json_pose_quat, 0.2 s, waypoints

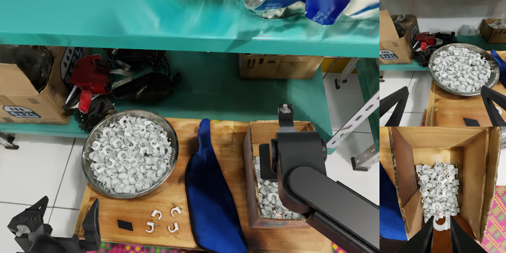R 541 -182 155, 18 -16 -97, 2 -99 16, 21. L 437 238 165, 93 2 -38, 2 -100 -1, 99. Camera 340 -21 711, 46 6 -89, 8 -100 -3
{"right": {"position": [0.541, -0.182, 0.155], "rotation": [0.080, 0.993, 0.017, 0.089], "gripper": 0.021}, "left": {"position": [0.437, 0.238, 0.165], "rotation": [0.010, -0.830, -0.005, -0.558], "gripper": 0.099}}

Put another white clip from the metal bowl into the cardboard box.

{"right": {"position": [0.529, -0.214, 0.126], "rotation": [0.086, 0.992, 0.012, 0.091], "gripper": 0.005}}
